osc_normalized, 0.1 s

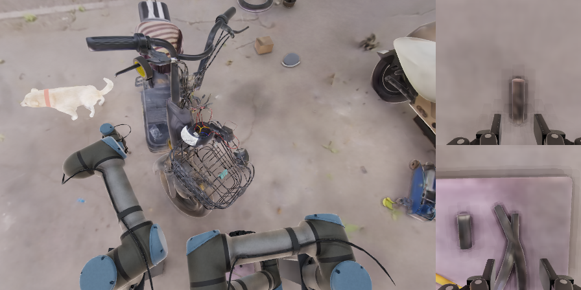R 81 -90 102, 0 0 -100, 14 -99 0, 48. L 704 676 46, -1 0 -100, 89 45 0, 37. Camera 77 21 1467, 43 1 -90, 2 -100 0

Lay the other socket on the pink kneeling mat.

[0.003, -0.003, -0.007, 0.000, 0.000, 0.000, -0.09, 0.000, 0.000, 0.000, 0.000, 0.000, 0.000, 0.17]
